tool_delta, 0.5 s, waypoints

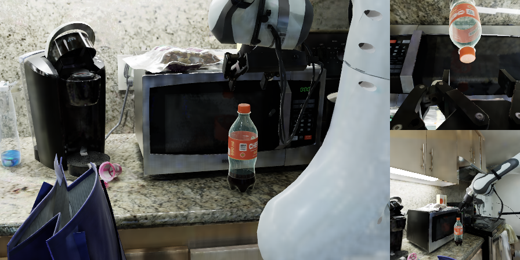R 124 263 1154, -11 82 56, -98 0 -20, 71. Camera 536, 0 31 95, 100 -1 0

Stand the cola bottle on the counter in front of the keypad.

R515497574500500500501
